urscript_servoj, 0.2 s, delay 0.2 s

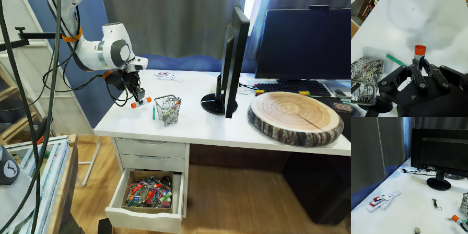R joints 58 32 -6 -128 -11 170 40, 354 448 65, 17 7 -98, -43 90 -1, 25. Camera 311 -322 500, 23 78 -58, 96 -29 0
servoj([1.0156, 0.5623, -0.1095, -2.2411, -0.1982, 2.9607, 0.6945])
rq_move(182)

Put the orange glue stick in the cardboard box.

servoj([0.9958, 0.5148, -0.0912, -2.2714, -0.2058, 2.9415, 0.6889])
rq_move(255)
